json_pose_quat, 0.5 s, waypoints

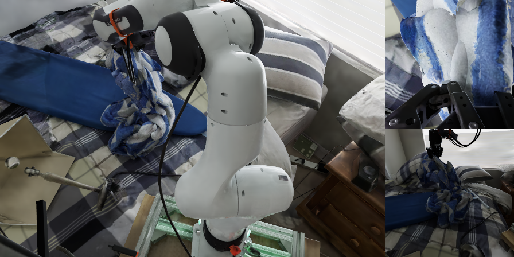R 510 481 356, 15 10 -98, -62 78 -1, 31. Camera -264 14 1067, 56 17 -81, 27 -96 -1
{"arm": {"position": [0.510, 0.481, 0.356], "rotation": [0.087, -0.327, 0.941, 0.024], "gripper": 0.031}}

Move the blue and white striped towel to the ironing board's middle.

{"arm": {"position": [0.501, 0.493, 0.446], "rotation": [0.100, -0.367, 0.924, 0.040], "gripper": 0.000}}
